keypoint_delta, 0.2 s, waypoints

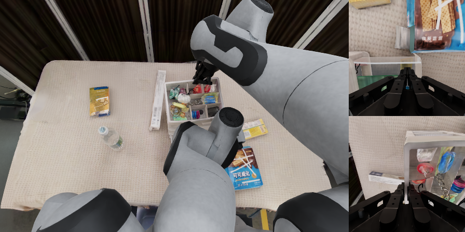R 90 610 393, -35 94 -2, 12 2 -99, 5. L 165 803 161, 1 100 -9, 13 -9 -99, 1. Camera 849, 1 93 37, 100 -1 0

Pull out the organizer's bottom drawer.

R499509495502502490501500500 L501509499500501507501500498
